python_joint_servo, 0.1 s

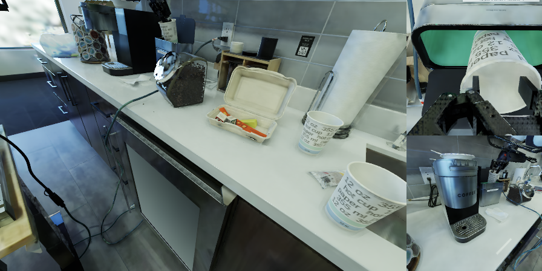R joints -8 26 23 -83 -34 138 38, 811 112 289, 58 -9 -81, 17 99 1, 53. Camera 206 -686 302, 64 53 -56, 68 -73 9
arm.servo_j([-0.144, 0.457, 0.408, -1.455, -0.596, 2.412, 0.669])
arm.gripper.move(0.053)

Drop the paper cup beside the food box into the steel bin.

arm.servo_j([-0.134, 0.562, 0.419, -1.334, -0.575, 2.346, 0.608])
